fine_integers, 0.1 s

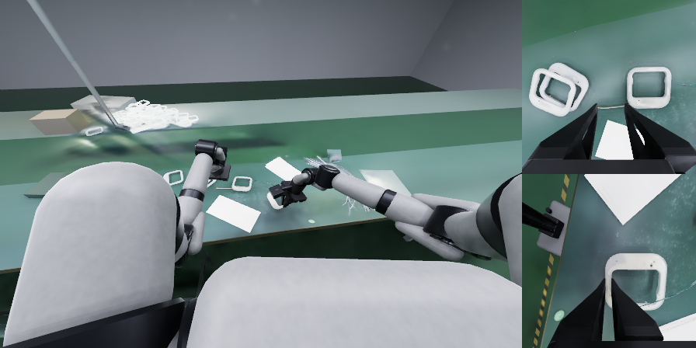R 458 -38 38, -14 32 -94, 90 43 1, 9. L 576 242 67, 36 -3 -93, -10 -100 -1, 42. Base. Camera 65 62 622, 70 0 -72, 2 -100 1
45830,-3801,3828,-15110,-23937,-2901,860,57554,24174,6724,30739,-1506,5824,4224,0,0,0

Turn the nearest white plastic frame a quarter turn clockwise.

45684,-3912,3888,-15104,-23892,-2834,83,57555,24181,6724,30744,-1502,5819,4170,-3,-1,3
